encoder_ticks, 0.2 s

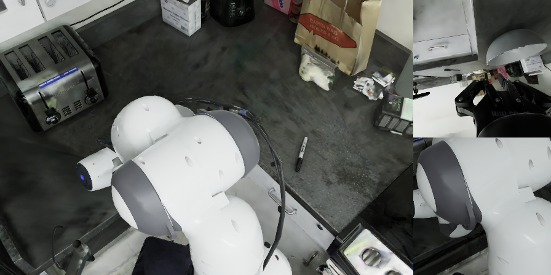R joints 50 8 1 -143 -86 119 159, 443 246 117, 78 -40 -48, 55 81 20, 36. Camera -195 -4 1112, 54 15 -83, 26 -97 0
2618,2137,2057,418,1075,3407,3858,36

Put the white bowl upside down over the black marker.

2618,2142,2061,419,1090,3404,3846,35
